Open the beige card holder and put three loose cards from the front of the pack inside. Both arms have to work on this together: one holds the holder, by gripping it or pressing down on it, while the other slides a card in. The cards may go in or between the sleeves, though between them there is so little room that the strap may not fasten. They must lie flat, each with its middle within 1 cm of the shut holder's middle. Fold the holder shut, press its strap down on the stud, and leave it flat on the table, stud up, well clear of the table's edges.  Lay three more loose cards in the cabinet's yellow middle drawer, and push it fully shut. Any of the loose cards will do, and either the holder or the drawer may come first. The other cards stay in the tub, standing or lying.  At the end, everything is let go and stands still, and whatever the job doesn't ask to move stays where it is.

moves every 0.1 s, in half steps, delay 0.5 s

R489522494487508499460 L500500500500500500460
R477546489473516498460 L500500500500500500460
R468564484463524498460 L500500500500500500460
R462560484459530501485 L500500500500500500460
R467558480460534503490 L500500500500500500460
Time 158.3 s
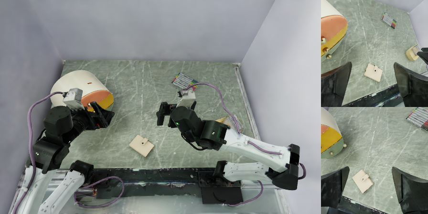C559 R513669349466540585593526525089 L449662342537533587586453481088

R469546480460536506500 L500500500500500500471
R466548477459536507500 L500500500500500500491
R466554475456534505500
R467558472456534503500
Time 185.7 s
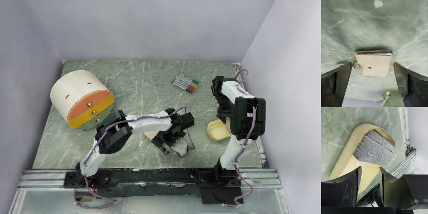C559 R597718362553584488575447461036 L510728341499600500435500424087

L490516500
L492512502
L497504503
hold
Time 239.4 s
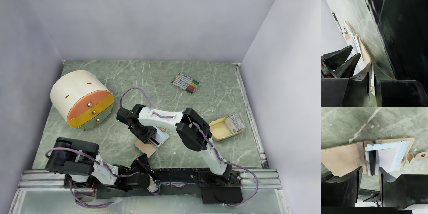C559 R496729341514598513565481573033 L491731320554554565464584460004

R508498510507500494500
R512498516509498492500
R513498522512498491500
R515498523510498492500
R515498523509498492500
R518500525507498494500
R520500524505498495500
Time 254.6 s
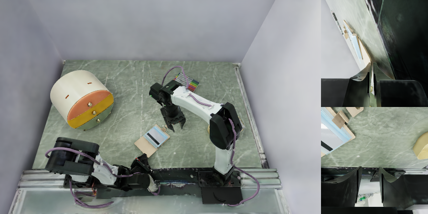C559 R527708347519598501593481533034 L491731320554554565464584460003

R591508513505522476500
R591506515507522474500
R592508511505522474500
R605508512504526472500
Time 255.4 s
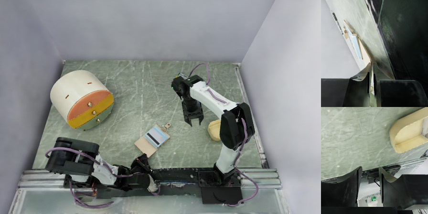C559 R550707353530595500595470506034 L491731320554554565464584460003

R592508509503520475500
R590506509503520475500
R590506509502520473500
R603504513502524473500
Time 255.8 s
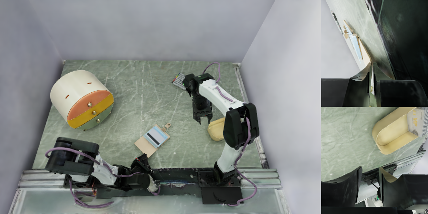C559 R562706356535594497593465493034 L491731320554554565464584460003

R588506512500520473500
R587516514500518473500
R584526519500516473500
R584534521501518475500
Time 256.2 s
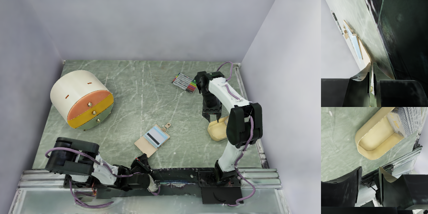C559 R574706358540592494589460479034 L491731320554554565464584460003

R571550515497514478500
R547558510496506480500
R528562504492500483500
R520562498491498486500
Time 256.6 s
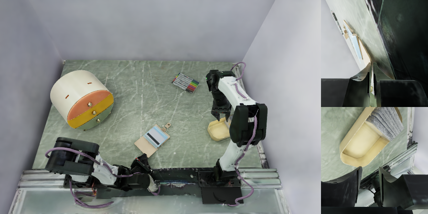C559 R586706360544589491583456467034 L491731320554554565464584460003

R520554498491498486500
R524546497491496486500
R526540496491496486500
R530538496489496486500
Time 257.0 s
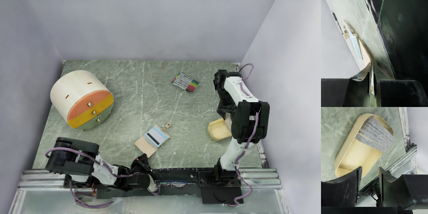C559 R594710362547588490578454458034 L491731320554554565464584460003

R531538493489498486500
R533538491487498486500
R530534489487496486500
R526530486487496486500
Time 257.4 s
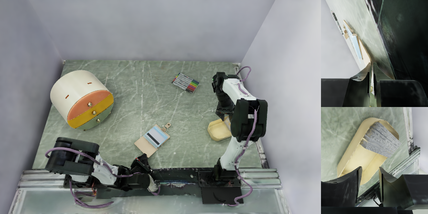C559 R594714363547588490578454458034 L491731320554554565464584460003

R523526485487496486500
R521526483487496486500
R521524483487496486500
R521524481487498486500
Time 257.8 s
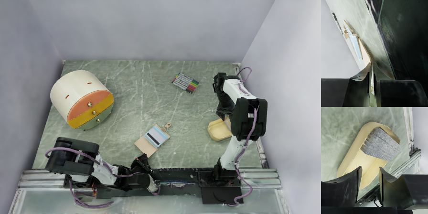C559 R596716365547588491578454457034 L491731320554554565464584460003

R517520484487498488500
R512510491492498491500
R508502498497500495500
R504498501
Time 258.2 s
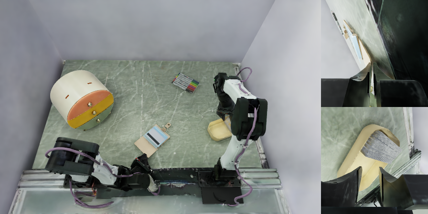C559 R596717365547588491578454458034 L491731320554554565464584460003

hold
hold
hold
hold
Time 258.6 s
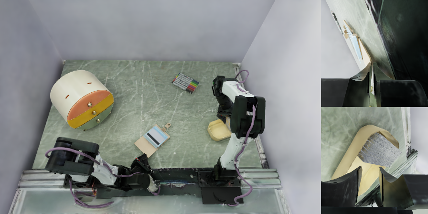C559 R598720363552585487576448461034 L491731320554554565464584460003

R498502498
R498506498498500500500
R498510498496500501500
R497512497
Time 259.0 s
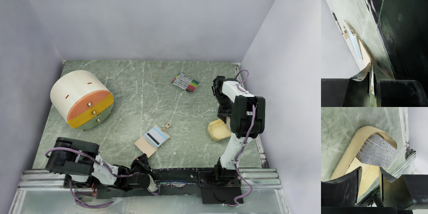C559 R599720363553584487575447462034 L491731320554554565464584460003

R497512497494500501500
R497512497
R497510497
R497510497
R495510497
R495510497
R495510497
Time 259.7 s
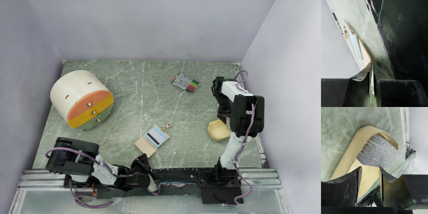C559 R599721363553584486575446463034 L491731320554554565464584460003

R495510497
R495510497
R495510497
R494510499
R494508499
R494508499
R494508499
R494508499
